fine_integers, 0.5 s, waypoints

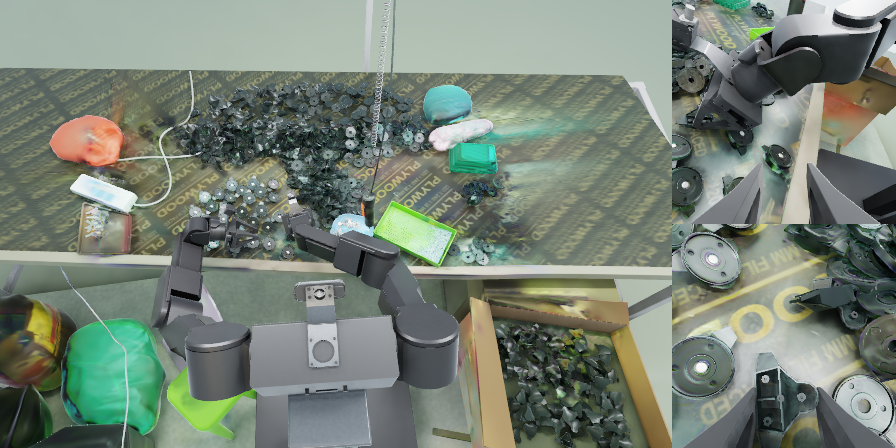R 570 86 21, 62 13 -77, 24 -97 2, 40. L 453 209 133, 3 -94 -35, -95 -14 29, 29. Camera -172 -28 1278, 49 -2 -87, -6 -100 -2
56953,8618,2115,-28824,-3628,-10321,3951,45295,20917,13276,16548,-11659,8504,2852

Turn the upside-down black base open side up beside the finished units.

56925,8764,1930,-28773,-3587,-10225,2805,45290,20920,13289,16539,-11646,8511,2988
